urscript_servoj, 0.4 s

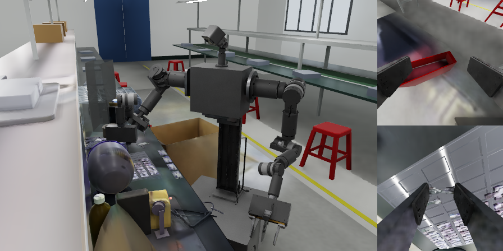R joints 135 -74 60 96 40 -126 13, 434 -404 36, 1 0 -100, -43 90 0, 36. L joints -78 -90 106 -102 21 44 -22, 569 400 -100, 75 1 -66, 0 -100 -1, 86. Torso joints 502. Base. Head -43 49. Camera 1559 585 730, -83 -44 -34, -47 89 0
servoj([2.3601, -1.2934, 1.0549, 1.6766, 0.6901, -2.1952, 0.2251]) # right
rq_move(150) # right
servoj([-1.3602, -1.5742, 1.8438, -1.7744, 0.3589, 0.7650, -0.3906]) # left
rq_move(0) # left
set_torso([0.502])
set_base([0.000, 0.000, 0.0000])
set_head([-0.7493, 0.8493])

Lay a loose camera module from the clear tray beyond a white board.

servoj([2.3499, -1.2846, 1.0405, 1.7154, 0.7434, -2.2016, 0.1066]) # right
rq_move(169) # right
set_base([0.000, 0.000, 0.0003])
set_head([-0.7481, 0.8484])
